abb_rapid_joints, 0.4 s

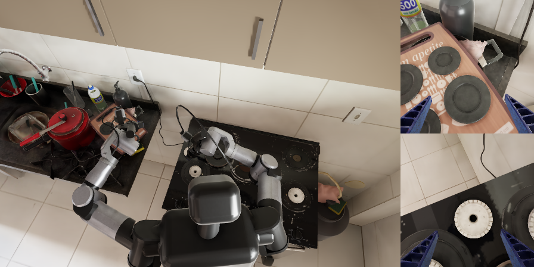R joints -73 -31 45 -89 -59 79 -75, 483 32 54, 35 39 -85, 75 -66 0, 82. L joints -65 74 -43 -92 49 62 37, 615 350 176, 79 13 -60, 17 -98 2, 99. Camera -141 22 1251, 52 -4 -85, -10 -99 -2
T_ROB_R: MoveAbsJ [-73.2,-31.1,45.3,-89.2,-59.2,78.9,-74.7], vmax, fine, tool0;
T_ROB_R: g_MoveTo 82.5;
T_ROB_L: MoveAbsJ [-65.1,73.7,-43.5,-92.0,48.9,62.0,36.8], vmax, fine, tool0;
T_ROB_L: g_MoveTo 98.9;

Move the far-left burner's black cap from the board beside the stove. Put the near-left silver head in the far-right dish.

T_ROB_R: MoveAbsJ [-74.3,-30.1,45.0,-85.3,-60.0,78.0,-76.7], vmax, fine, tool0;
T_ROB_R: g_MoveTo 82.9;
T_ROB_L: g_MoveTo 99.2;
